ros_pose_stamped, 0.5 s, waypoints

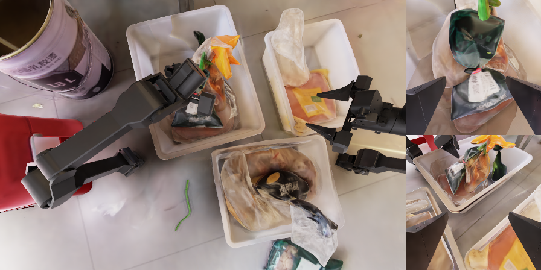R 152 -128 287, 32 69 -65, 91 -41 1, 86. L 224 219 193, 41 -26 -87, -32 -94 13, 85. Camera 38 197 723, 11 -4 -99, 0 -100 4
right_pose: {position: {x: 0.1524, y: -0.1283, z: 0.2870}, orientation: {x: -0.762, y: -0.492, z: -0.356, w: 0.225}}
right_gripper: {position: 0.0860}
left_pose: {position: {x: 0.2238, y: 0.2185, z: 0.1929}, orientation: {x: 0.958, y: -0.141, z: 0.229, w: 0.102}}
left_gripper: {position: 0.0855}

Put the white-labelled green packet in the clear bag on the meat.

right_pose: {position: {x: 0.1523, y: -0.1285, z: 0.2869}, orientation: {x: -0.762, y: -0.492, z: -0.356, w: 0.225}}
left_pose: {position: {x: 0.1959, y: 0.2370, z: 0.2556}, orientation: {x: 0.958, y: -0.140, z: 0.229, w: 0.101}}
left_gripper: {position: 0.0859}
